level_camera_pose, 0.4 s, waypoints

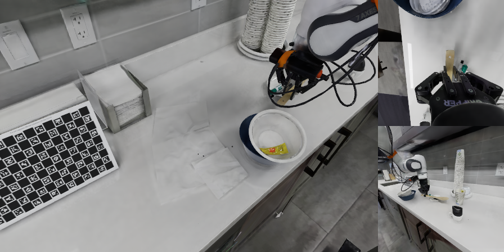R 344 534 638, 2 100 0, -74 1 67, 25. Camera 590, 1 74 67, 100 -2 0
R586633409502600500426501567025

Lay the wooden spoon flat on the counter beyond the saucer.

R566624412501600500411501545000
